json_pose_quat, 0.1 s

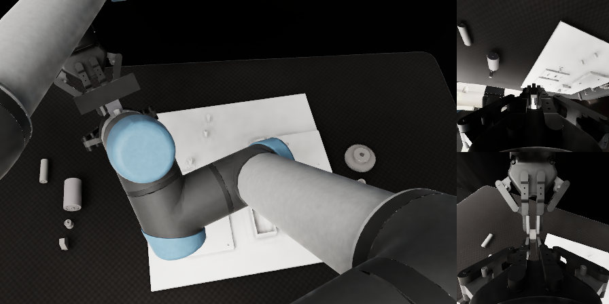R 572 191 145, 61 35 -71, 50 -87 0, 11. L 611 213 147, -62 -35 -70, 49 -87 0, 11. Camera 153 -8 760, 50 0 -87, -1 -100 0
{"right": {"position": [0.572, 0.191, 0.145], "rotation": [0.100, -0.893, -0.237, -0.369], "gripper": 0.011}, "left": {"position": [0.611, 0.213, 0.147], "rotation": [0.099, 0.892, 0.235, -0.373], "gripper": 0.011}}

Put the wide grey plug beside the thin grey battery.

{"right": {"gripper": 0.005}, "left": {"rotation": [0.098, 0.892, 0.234, -0.373], "gripper": 0.000}}
